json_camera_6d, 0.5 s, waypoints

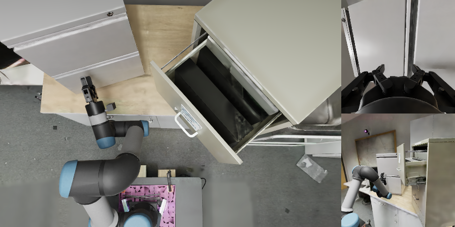R -350 -146 1100, -27 -95 -15, -9 -13 99, 85. Camera 1414, 0 -17 -99
{"arm": {"position": [-0.350, -0.146, 1.100], "rotation": [0.959, -0.279, 0.050, -0.090, -0.132, 0.987], "gripper": 0.085}}

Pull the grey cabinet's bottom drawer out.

{"arm": {"position": [-0.354, -0.163, 1.098], "rotation": [0.957, -0.285, 0.051, -0.091, -0.129, 0.987], "gripper": 0.085}}
